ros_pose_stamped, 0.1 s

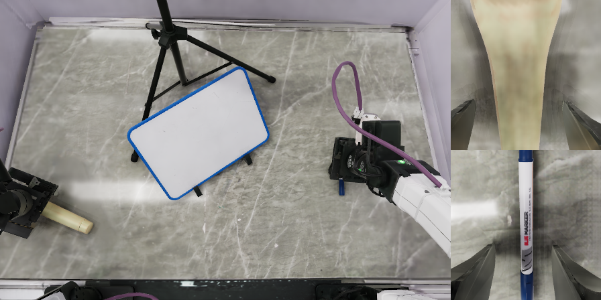R 312 -300 17, 41 -3 -91, -9 -100 0, 47. L 214 445 24, 15 38 -91, 92 -38 0, 75. Camera 141 8 738, 29 -1 -96, 0 -100 1
right_pose: {position: {x: 0.3115, y: -0.3004, z: 0.0170}, orientation: {x: 0.976, y: -0.044, z: 0.211, w: 0.008}}
right_gripper: {position: 0.0475}
left_pose: {position: {x: 0.2141, y: 0.4453, z: 0.0237}, orientation: {x: -0.813, y: -0.542, z: -0.174, w: 0.119}}
left_gripper: {position: 0.0754}

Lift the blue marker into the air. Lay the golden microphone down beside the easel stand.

right_gripper: {position: 0.0461}
left_pose: {position: {x: 0.2142, y: 0.4454, z: 0.0237}, orientation: {x: -0.813, y: -0.542, z: -0.174, w: 0.119}}
left_gripper: {position: 0.0744}
